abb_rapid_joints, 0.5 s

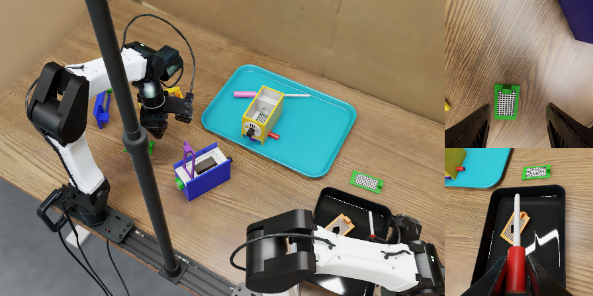R joints -61 77 55 -71 -47 -71, 206 -371 182, 63 36 -69, 24 -93 -27, 15. L joints -3 91 66 -67 3 55, 264 227 121, -4 -5 -100, -86 -50 6, 49. Camera -259 -285 1067, 48 29 -83, 51 -86 -1
T_ROB_R: MoveAbsJ [-61.5,77.2,55.3,-71.2,-47.4,-70.7], vmax, fine, tool0;
T_ROB_R: g_MoveTo 14.7;
T_ROB_L: MoveAbsJ [-3.0,90.9,65.8,-67.1,2.7,55.5], vmax, fine, tool0;
T_ROB_L: g_MoveTo 48.6;

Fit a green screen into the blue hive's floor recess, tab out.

T_ROB_R: g_MoveTo 0.0;
T_ROB_L: MoveAbsJ [4.7,87.3,55.8,-60.6,-0.7,67.8], vmax, fine, tool0;
T_ROB_L: g_MoveTo 49.5;
